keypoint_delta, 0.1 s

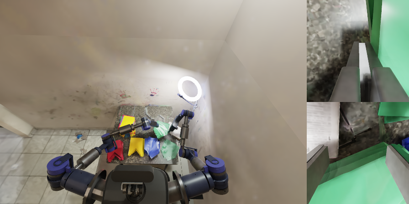R 200 1233 612, -31 95 -10, -41 -22 -88, 51. L 32 1237 662, 31 91 28, 92 -21 -34, 0. Camera 1356, 1 78 63, 100 -2 0

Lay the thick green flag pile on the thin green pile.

R507497493496499497503501503 L513496492503500500503500500
